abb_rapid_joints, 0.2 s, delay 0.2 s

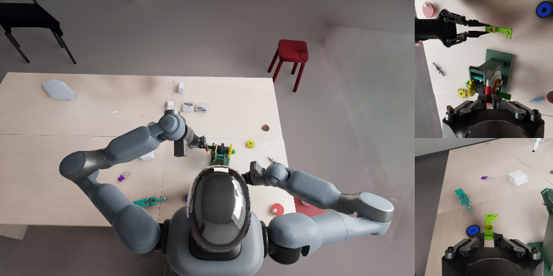R joints -5 18 -57 121 56 -13 -28, 304 -27 135, 6 84 -55, 97 -18 -17, 16. L joints -24 -40 39 -119 6 -22 77, 419 33 284, 23 -41 -88, 8 91 -40, 11. Camera -116 27 1247, 52 0 -85, 2 -100 1
T_ROB_R: MoveAbsJ [-5.2,18.0,-56.6,121.2,56.4,-13.0,-27.8], vmax, fine, tool0;
T_ROB_R: g_MoveTo 15.7;
T_ROB_L: MoveAbsJ [-23.6,-40.3,39.2,-118.6,6.4,-22.2,76.6], vmax, fine, tool0;
T_ROB_L: g_MoveTo 11.2;

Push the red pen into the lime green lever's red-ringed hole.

T_ROB_R: MoveAbsJ [2.7,21.2,-51.5,118.4,65.5,-25.1,-36.1], vmax, fine, tool0;
T_ROB_R: g_MoveTo 0.0;
T_ROB_L: MoveAbsJ [-32.6,-41.5,43.9,-122.2,5.6,-27.0,75.8], vmax, fine, tool0;
T_ROB_L: g_MoveTo 0.0;
